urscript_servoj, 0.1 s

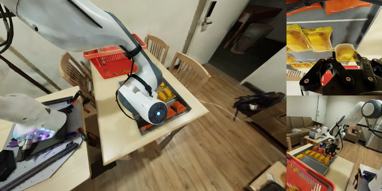R joints -13 34 -16 -117 54 117 -150, 499 -122 76, 6 64 -76, -99 11 1, 52. Camera 385 -421 575, 29 53 -80, 88 -48 -1
servoj([-0.2248, 0.5887, -0.2776, -2.0424, 0.9380, 2.0417, -2.6133])
rq_move(104)

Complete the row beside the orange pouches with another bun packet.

servoj([-0.2201, 0.6191, -0.2671, -2.0161, 0.9378, 2.0517, -2.6226])
